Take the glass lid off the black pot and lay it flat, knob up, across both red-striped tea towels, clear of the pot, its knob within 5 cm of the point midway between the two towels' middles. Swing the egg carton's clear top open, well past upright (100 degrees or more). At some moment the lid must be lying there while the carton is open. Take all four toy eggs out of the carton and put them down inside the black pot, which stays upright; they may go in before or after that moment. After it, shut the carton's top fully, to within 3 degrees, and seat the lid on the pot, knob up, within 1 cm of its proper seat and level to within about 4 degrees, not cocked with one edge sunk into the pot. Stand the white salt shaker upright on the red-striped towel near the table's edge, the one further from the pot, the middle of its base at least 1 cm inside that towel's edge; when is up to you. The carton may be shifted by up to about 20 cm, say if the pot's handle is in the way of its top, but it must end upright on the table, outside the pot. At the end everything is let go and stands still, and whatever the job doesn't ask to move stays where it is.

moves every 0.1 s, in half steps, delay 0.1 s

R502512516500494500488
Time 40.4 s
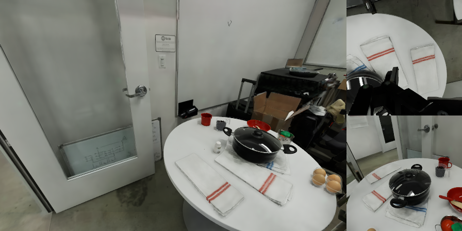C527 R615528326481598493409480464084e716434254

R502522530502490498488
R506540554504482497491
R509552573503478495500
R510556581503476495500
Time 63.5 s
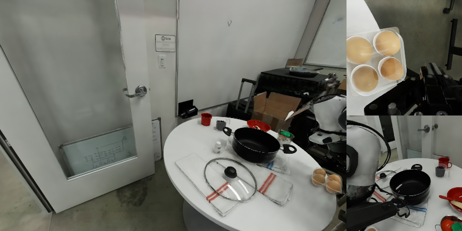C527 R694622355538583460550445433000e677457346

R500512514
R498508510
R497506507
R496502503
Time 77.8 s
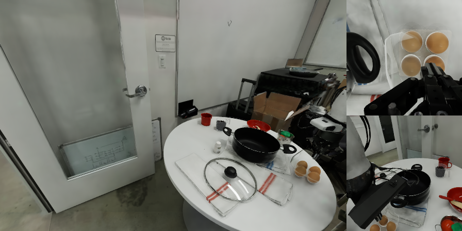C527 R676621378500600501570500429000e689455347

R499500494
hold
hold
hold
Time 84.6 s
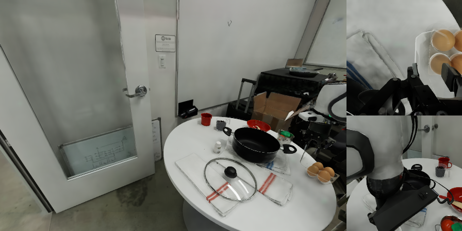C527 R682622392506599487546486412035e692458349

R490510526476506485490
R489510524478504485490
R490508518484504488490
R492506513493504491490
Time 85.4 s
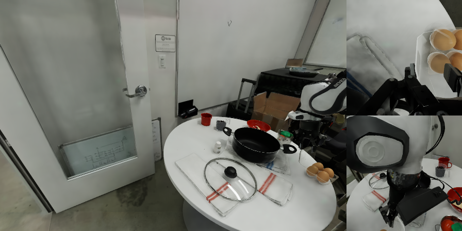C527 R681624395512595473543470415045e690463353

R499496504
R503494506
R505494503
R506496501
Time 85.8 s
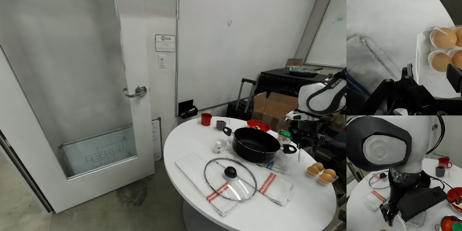C527 R680624395513595472541469415048e690464353

R504496499
R502496498
R500496498
R500496498
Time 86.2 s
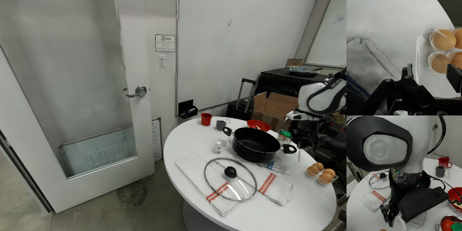C527 R681624396513595472541469414048e689464353

R500496498
R500496498
R500496498
R500496498
R502496498
R502496498
R502498498
R501498496
R501498496
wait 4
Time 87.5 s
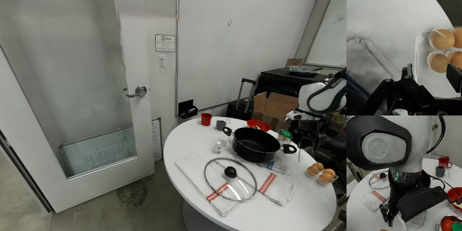C527 R681623395514595472541469414048e689463353

hold
R497482507
R494464513
R492446513502502500505
R488434514502502502505
R489446492507516503500
R492462471512530502500
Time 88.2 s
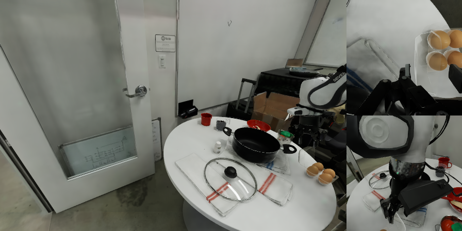C527 R681617398514595473540470413054e689459350

R497478452516542502500
R500488447521548503500
R506492445523552503500
R506490448523552503500
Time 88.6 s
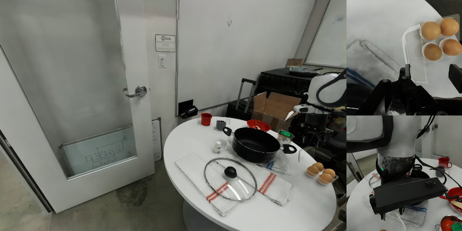C527 R681613392509597477523476406054e690453345

R507488450525552502500
R507486452525552502500
R505488455525552502500
R504490457524554500500
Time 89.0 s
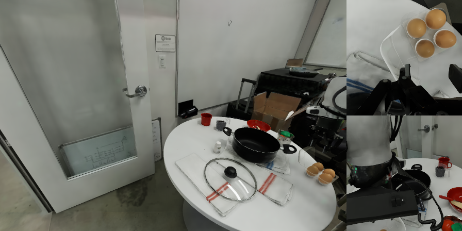C527 R682613384503599486498486401054e690449341

R503496463522552501500
R500502470522550501500
R497526478516534500500
R498544486512520500500
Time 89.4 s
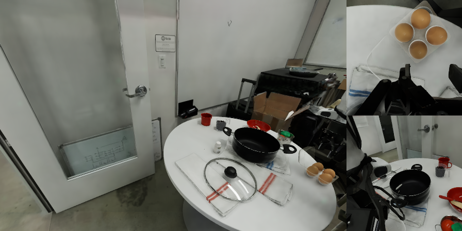C527 R683613376500600497472497404054e689448340

R497546496506512501500
R497556507504508501500
R496556515504506499500
R495554521
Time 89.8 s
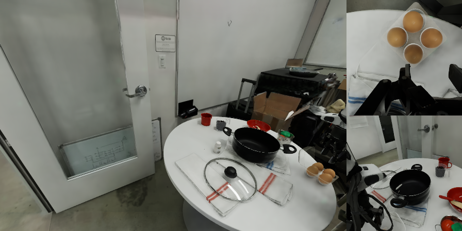C527 R683618373500600498468498405054e688451343

R494552525
R492548526
R491544524
R493540523
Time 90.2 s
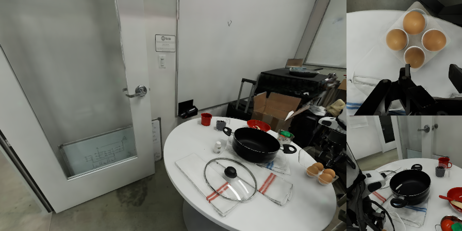C527 R683622374500600498468499405054e687455347

R493538521
R493538521
R493534521
R493528519
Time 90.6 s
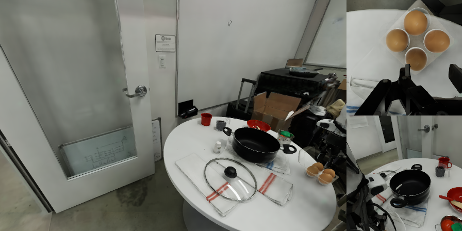C527 R683625374500600498468499405054e687458349

R495522519
R495518519
R494516517
R494516517
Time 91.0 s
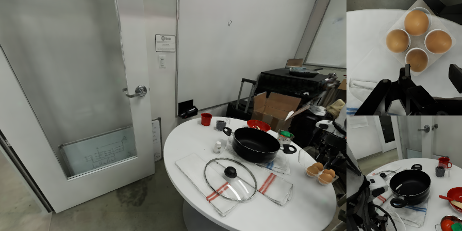C527 R683627375500600499468499405054e687460350

R494516513
R495514509
R499508504
hold
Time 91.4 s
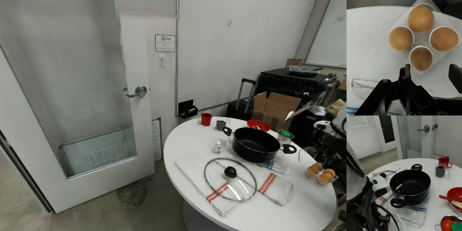C527 R682629376500600500467500406054e686461351

hold
R500496500
R500496500
R500496500
R500496500
R500496500
R500496500
R500496500
R500496500
R500496500
R500496500
R500496498
R500496498
R499498496
R499498496
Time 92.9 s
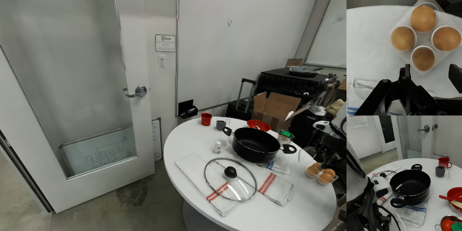C527 R683629377501600500467500406054e686462352

R499498496
R499498494
R500514498
R500528500
R498540502
R498550502
R499554506
R498550510
R498546512
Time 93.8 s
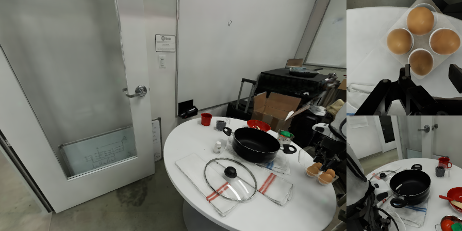C527 R683632376501600499467499406054e686464353

R498542512
R498542512
R498542510
R498540510
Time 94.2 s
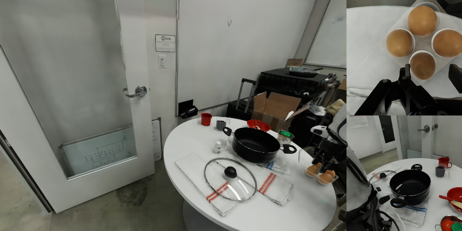C527 R683635376501600499467499406054e686468355

R498534510
R498530510
R499524508
R499522508
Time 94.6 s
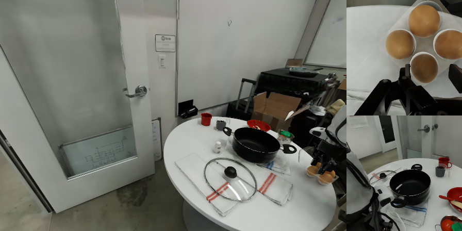C527 R683637376501600499467499406054e686470356

R499520508
R499520508
R499518506502498502460
R499514504502498502460
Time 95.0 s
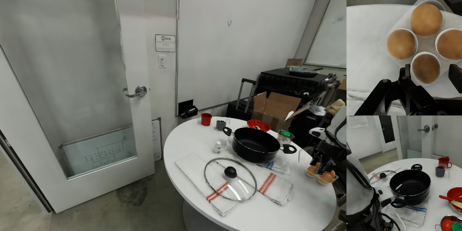C527 R683638377500600500467500406052e686471357

R498508502500498500460
R500504502500498500460
R500502502500498500463
R500502502500498500463
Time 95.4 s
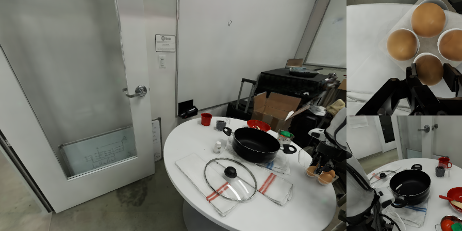C527 R683640377500600500467500406038e686473358

R500502502500498500463
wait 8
R501488492
R502472486
R502444486
R502418486
R502376486
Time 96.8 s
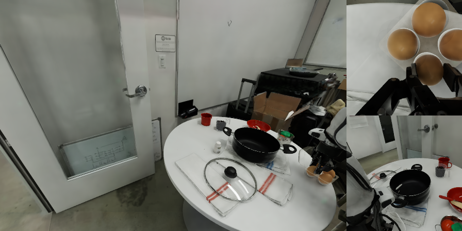C527 R682638377500600501467501406038e686469356

R502342484
R495318482
R495350479
R489348477
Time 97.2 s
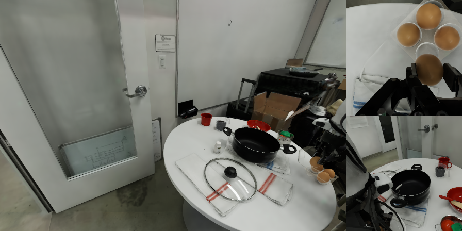C527 R682623380500600502467502406038e686458349

R468378487
R447400500
R431418512
R444442504496504501490
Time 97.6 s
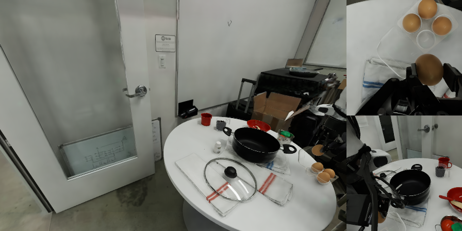C527 R677607383500600502469502405038e686444336

R439462513496506501490
R436476522496506501490
R428484533494506499490
R441488525494506499490
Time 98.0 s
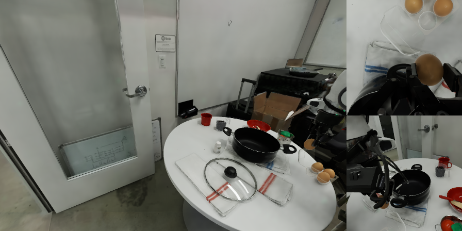C527 R669604387500600502470502405038e682442333

R438494529496506499490
R436498532496506499490
R429500539496506499490
R444498531496506499490
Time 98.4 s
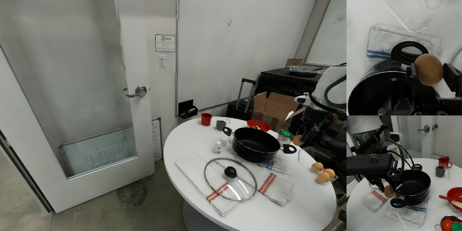C527 R659603393499600502470502405038e678444334

R442498533496506499490
R439498537496506499490
R432498543496506499490
R444498533496506499490
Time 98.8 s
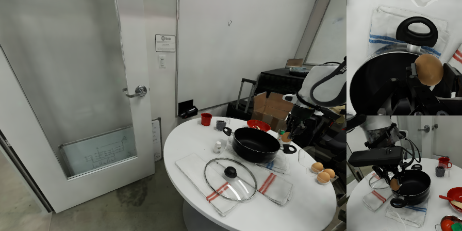C527 R649603399499600502470502405038e674447336

R442500533495506497490
R439500535493506497490
R430498543495506497490e472528518
R446498534495506497490
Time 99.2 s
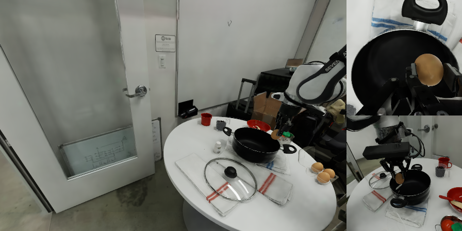C527 R639603406499600502470501405038e670450338

R443500537495506497490
R439500539495506497490
R430500545495504497490
R442498535497504496490
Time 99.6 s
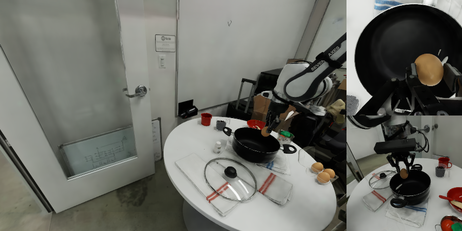C527 R630604412499600501468501405038e666455341

R442508535497504496490
R441518537497504496490
R434524544495504495490
R450520534495504495490
